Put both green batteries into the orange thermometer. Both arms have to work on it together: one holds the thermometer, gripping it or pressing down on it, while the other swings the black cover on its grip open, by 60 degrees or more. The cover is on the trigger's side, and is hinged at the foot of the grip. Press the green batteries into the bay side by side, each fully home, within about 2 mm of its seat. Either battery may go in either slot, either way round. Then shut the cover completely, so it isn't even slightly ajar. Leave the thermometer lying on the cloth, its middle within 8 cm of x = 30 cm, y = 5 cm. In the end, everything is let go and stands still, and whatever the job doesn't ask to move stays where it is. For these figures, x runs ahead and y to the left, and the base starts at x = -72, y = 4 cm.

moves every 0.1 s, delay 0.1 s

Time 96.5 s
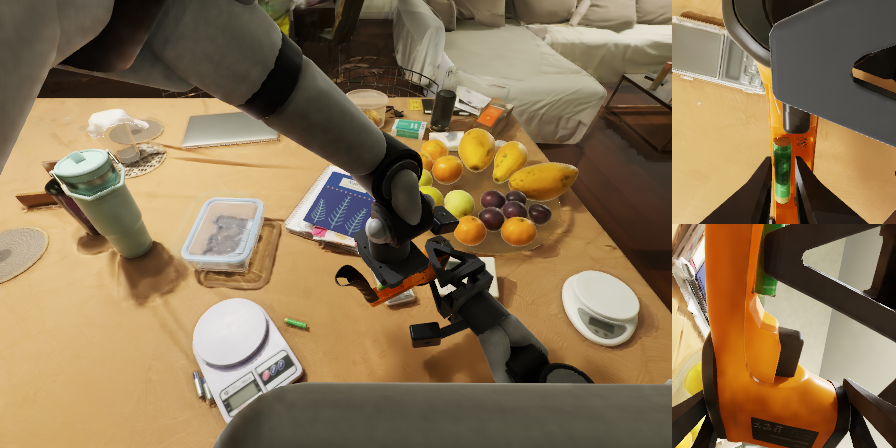C545 R540609339451499587479403487072e592597218 L525614330515598509548501412015e471504298

L501497501e505494497
L502498502
L503497503
L503498502
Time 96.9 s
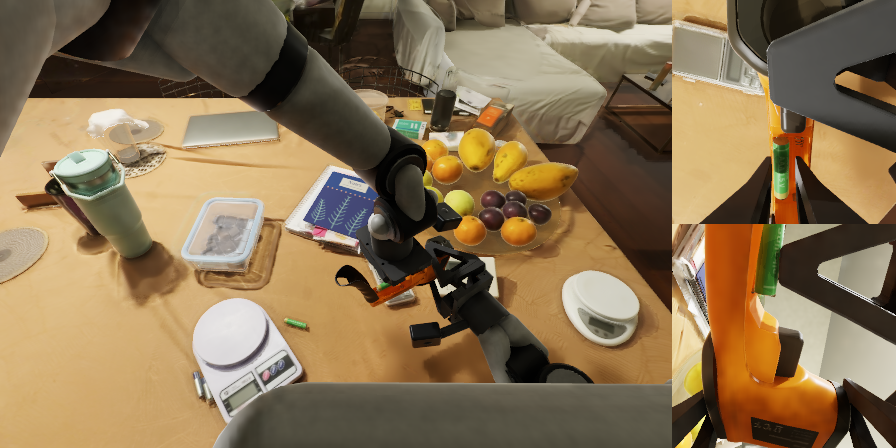C545 R540609339451499587479403487072e592597218 L526613330515598509548501412015e472502298

L502498502
L501498501
L501498501
hold
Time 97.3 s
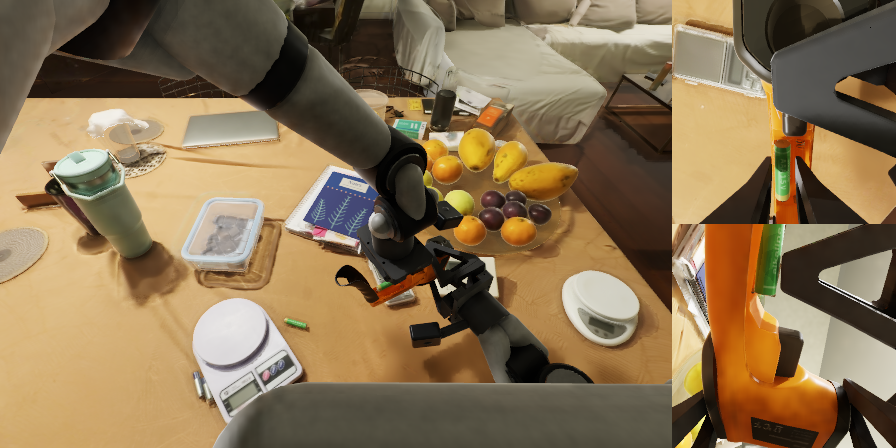C545 R540609339451499587479403487072e592597218 L526613331516598510548501412015e472502297

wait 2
L502501501500500499500
L503502502501500498500
L502504501
L500507499e508499500
